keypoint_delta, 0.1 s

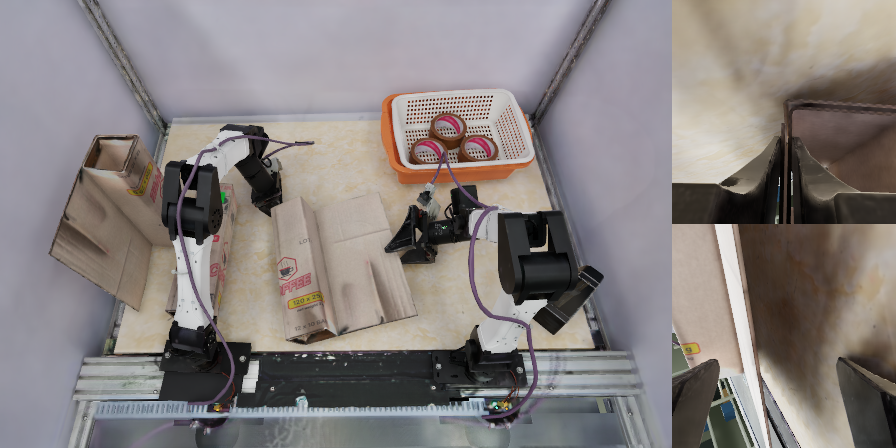R 125 909 428, -88 46 10, 47 88 7, 86. L -171 926 542, 39 89 -24, 92 -36 17, 7. Camera 961, -2 87 49, 100 3 0

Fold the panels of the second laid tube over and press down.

R468508497506495505479472502 L508485500500502506513498509
